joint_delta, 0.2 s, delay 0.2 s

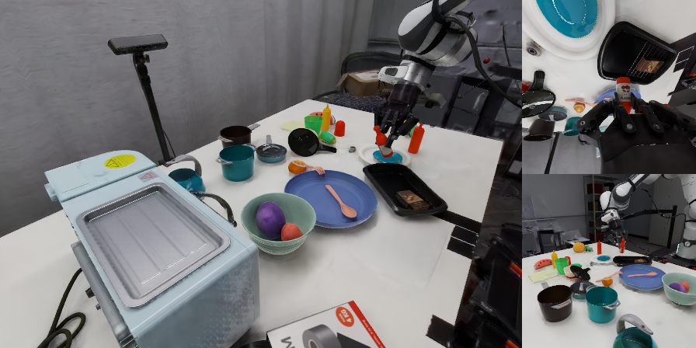R joints -45 24 15 -109 23 116 -108, 530 -206 131, 2 50 -87, -91 38 19, 29. Camera 311 572 492, 57 -62 -54, -75 -66 -2

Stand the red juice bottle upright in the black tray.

R417565529521583401276471
